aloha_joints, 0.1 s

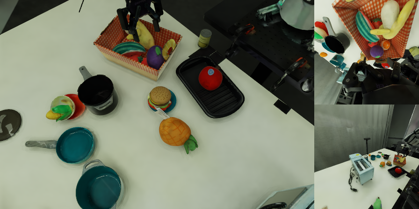R joints -52 32 13 -114 27 129 -149, 480 -272 153, 13 49 -86, -99 4 -13, 79. Camera 791 121 650, -30 -34 -89, -74 67 0
[-0.904, 0.557, 0.233, -1.987, 0.471, 2.249, -2.602, 0.90]

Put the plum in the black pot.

[-0.958, 0.513, 0.262, -2.054, 0.497, 2.298, -2.652, 0.89]
